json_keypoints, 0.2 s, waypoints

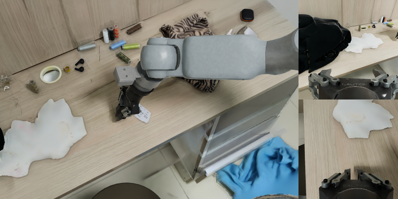R 555 -47 34, 13 40 -91, 98 -21 5, 15. L 296 440 204, 74 -33 -59, -40 -92 2, 101. Camera 85 102 977, 44 -24 -87, -48 -88 0
{"right": {"points": [539.0, -94.9, 142.6, 538.0, -43.3, 32.8, 572.1, -50.7, 34.6]}, "left": {"points": [207.4, 480.2, 274.3, 272.0, 384.9, 205.1, 320.1, 495.8, 202.8]}}

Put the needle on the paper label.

{"right": {"points": [532.1, -91.1, 142.1, 539.7, -39.0, 32.9, 571.3, -51.3, 34.5]}}
